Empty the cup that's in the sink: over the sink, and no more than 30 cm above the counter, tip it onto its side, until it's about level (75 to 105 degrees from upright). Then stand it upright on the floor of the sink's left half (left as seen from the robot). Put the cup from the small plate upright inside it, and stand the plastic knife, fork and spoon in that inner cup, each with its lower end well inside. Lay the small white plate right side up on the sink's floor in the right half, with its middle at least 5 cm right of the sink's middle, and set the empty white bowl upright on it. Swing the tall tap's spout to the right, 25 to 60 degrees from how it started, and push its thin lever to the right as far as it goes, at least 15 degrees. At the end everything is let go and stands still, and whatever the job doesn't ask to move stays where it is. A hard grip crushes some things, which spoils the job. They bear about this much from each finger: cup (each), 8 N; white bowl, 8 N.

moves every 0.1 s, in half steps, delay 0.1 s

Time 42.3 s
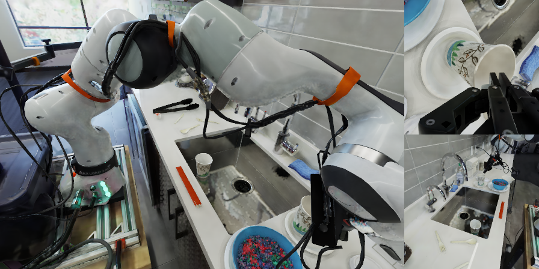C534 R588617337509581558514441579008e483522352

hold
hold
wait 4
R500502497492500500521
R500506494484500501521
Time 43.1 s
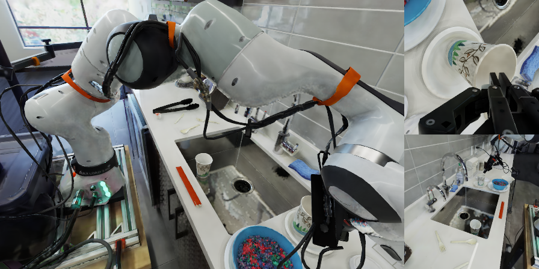C534 R588617337509581558514442580010e483522352

R503508492475502503517
R504510493467502504508
R501508493465502504500
R496506493463504505500
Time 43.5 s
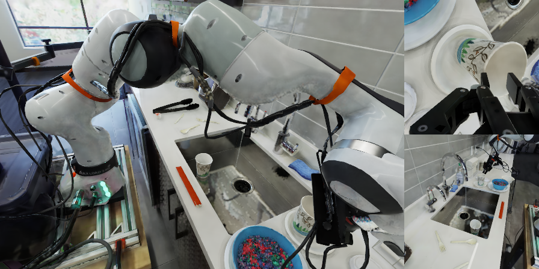C534 R589619335507587550514450585029e484522354

R492516497466504505500
R486526500472504506500
R483524503480504503500
R482526501487504501500
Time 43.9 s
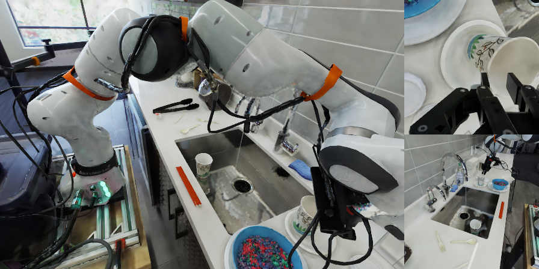C534 R591623335505593536514463592029e485521359

R482522501492504500500
R483520500494504500500
R484518501494504500500
R489518503494504500500
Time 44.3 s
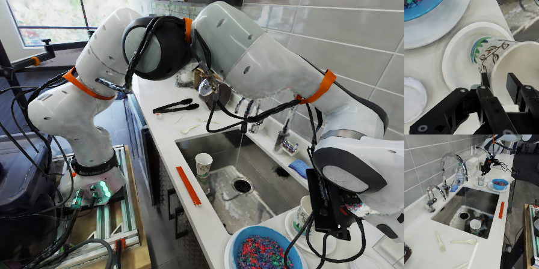C534 R590626336505594534515466593029e486521360

R490518504
R491520506
R493518504
R493514501
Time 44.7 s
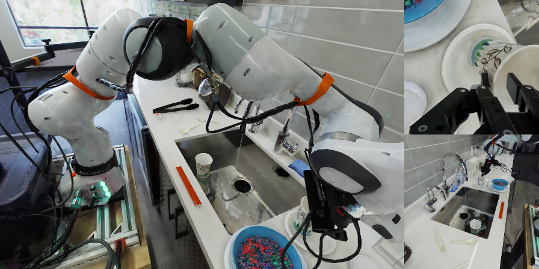C534 R589628337504594534515466593029e486521360

R494508500
R493504499
R493502499
R492502500
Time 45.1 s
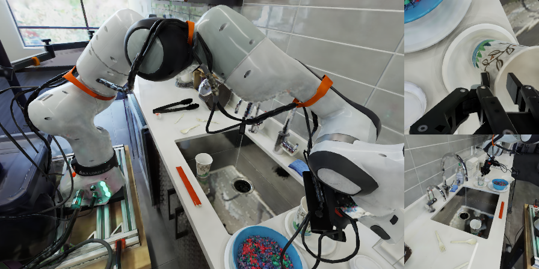C534 R590630337504594533515467593029e486522361

R492498503
R493494504
R496490504
R497490503
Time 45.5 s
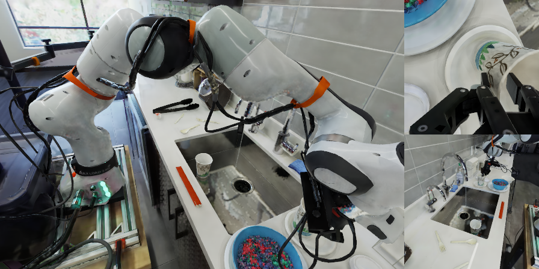C534 R589631337505595531516469594029e486521362

R500492503
hold
hold
R501504501
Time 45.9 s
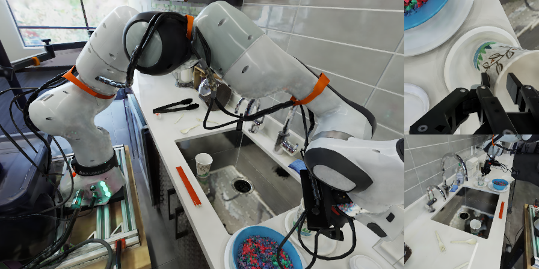C534 R588629337505595531517468593029e485520362

R501504501
R503504500
R503502500
R503502500
R503502500
R503502500
R503502500
R503502500
R503502500
R503502500
R503502500
R503502500
R503502500500498500479
R503502500500498500479
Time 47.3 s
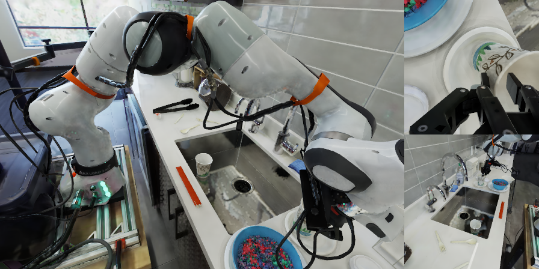C534 R588629337505595532517468593027e485520362

R504502499500498500483
R504502499500498500493
R504500499
hold
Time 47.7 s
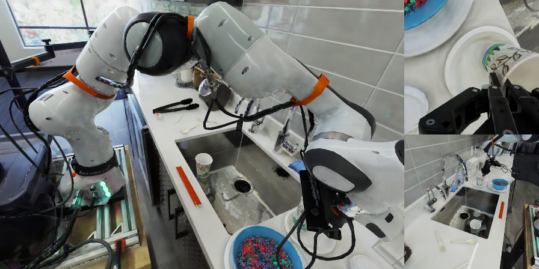C534 R588630337505595532516468593008e485520362

hold
hold
hold
hold
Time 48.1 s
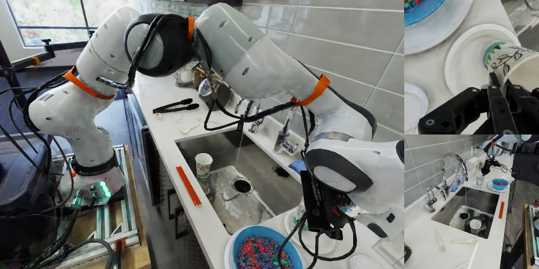C534 R589630337505595531516468593009e486520362

R497498500
R496498501507500499500
R496498501513500499500
R497498503523502497500
R500498503528502494500
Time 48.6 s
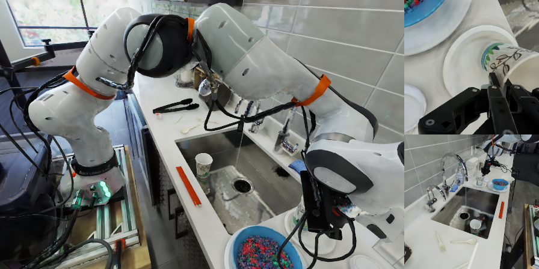C534 R589630337505594533516467593009e486520362

R503498503533502493500
R504498504533500493500
R507492507530500493500
R510488510525500494500
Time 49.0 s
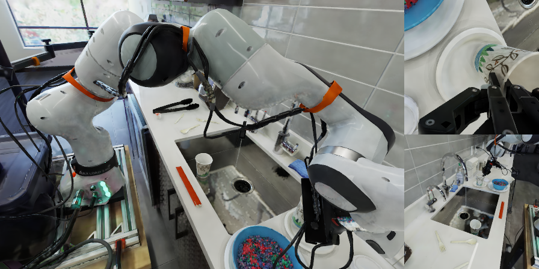C534 R588629338507588546515453587009e485523356

R510476513520502494500
R510468516516502496500
R507460513511500497500
R504454510507500499500
